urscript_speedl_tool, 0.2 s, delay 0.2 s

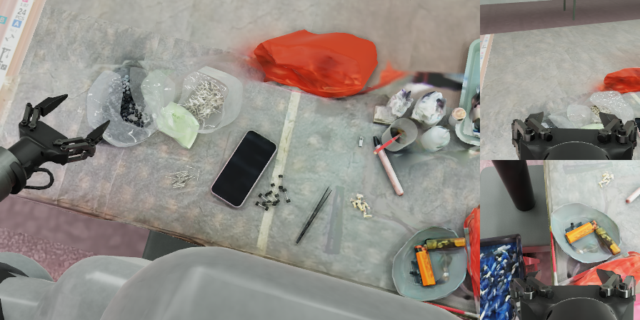R 458 991 -75, -31 94 16, 32 -6 95, 89. L -263 855 260, 45 57 69, 85 -3 -53, 89. Camera 1099, 0 98 20, 100 0 0

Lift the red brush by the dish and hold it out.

speedl(in_tool([0.000, 0.000, 0.000, 0.01, -0.01, -0.01]), a=5) # right
rq_move(0) # right
speedl(in_tool([0.000, 0.000, 0.000, 0.00, 0.00, 0.00]), a=5) # left
rq_move(0) # left
